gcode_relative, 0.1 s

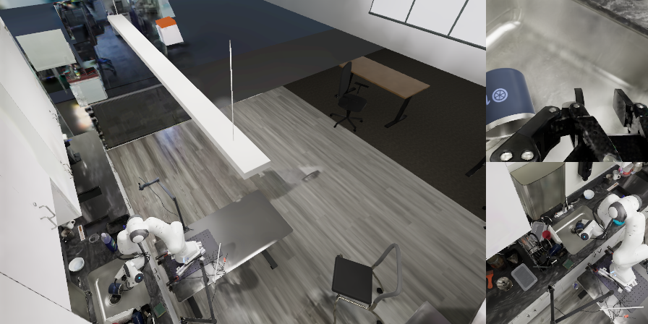R 464 -149 182, 33 -67 -66, -84 -52 11, 36. Camera 81 1093 2381, -38 -58 -72, -84 54 0

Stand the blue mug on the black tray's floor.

G91 G1 X5.4 Y11.3 Z-4.7 A-1.2 B1.8 C3.4 S36.4
